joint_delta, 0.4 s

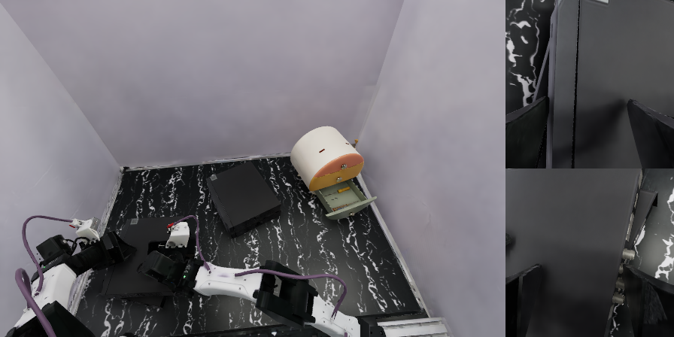R joints 70 134 107 -10 37 54, 279 254 92, 78 40 -48, 19 -89 -42, 84. L joints 39 83 49 -26 42 16, 297 408 95, 72 -28 -64, 1 -91 42, 86. Camera -48 -33 873, 65 -2 -76, -7 -100 -3

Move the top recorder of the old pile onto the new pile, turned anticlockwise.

R401438421641238383499 L358311324687340143498
